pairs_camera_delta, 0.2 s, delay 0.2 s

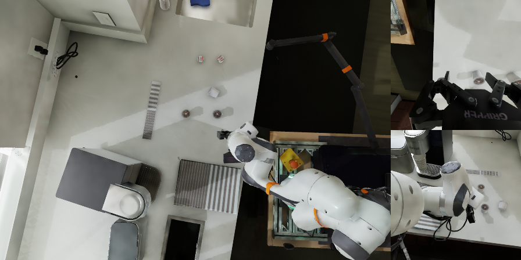R 174 6 1330, 0 -22 98, -100 1 0, 88. Camera 1429, 0 -8 -100

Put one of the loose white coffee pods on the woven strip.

position x=-36 y=-39 z=+3 rotation rx=-0.1 ry=-0.7 rz=-9.2 grip=-12
